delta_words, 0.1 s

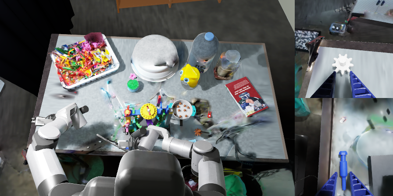R -75 1310 267, -44 90 2, -3 -3 100, 21. L -537 1230 349, -78 62 -7, -8 0 100, 25. Camera 1326, 2 91 40, 100 -2 0

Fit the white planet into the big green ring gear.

R right 2 up 4 near 1 tipaway 0 close 1 L left 6 down 1 near 1 ccw 1 open 1
